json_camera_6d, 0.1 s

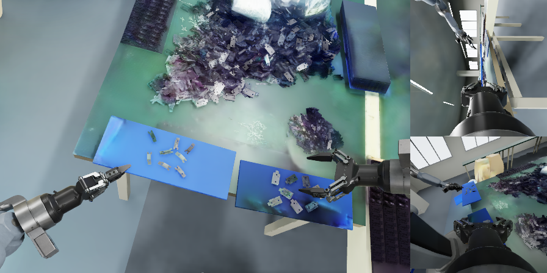R 239 91 834, -85 3 53, 38 -67 64, 103. L -185 74 807, 81 -44 38, -20 41 89, 7. Camera 853, 19 -40 -90
{"right": {"position": [0.239, 0.091, 0.834], "rotation": [-0.373, -0.744, -0.555, 0.376, -0.668, 0.642], "gripper": 0.103}, "left": {"position": [-0.185, 0.074, 0.807], "rotation": [0.552, 0.799, -0.241, -0.197, 0.405, 0.893], "gripper": 0.007}}

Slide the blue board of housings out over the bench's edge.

{"right": {"position": [0.239, 0.092, 0.828], "rotation": [-0.372, -0.746, -0.552, 0.376, -0.665, 0.645], "gripper": 0.103}, "left": {"position": [-0.186, 0.070, 0.804], "rotation": [0.555, 0.797, -0.239, -0.190, 0.401, 0.896], "gripper": 0.000}}
